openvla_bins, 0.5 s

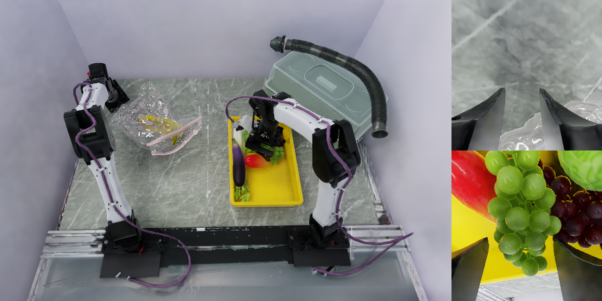R 163 0 1008, -8 50 86, 39 -78 49, 73. L -428 -185 1136, -11 -4 99, 81 -59 7, 40. Camera 942, 1 -51 -86

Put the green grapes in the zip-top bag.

128 132 134 128 128 128 213 128 128 128 128 128 128 116
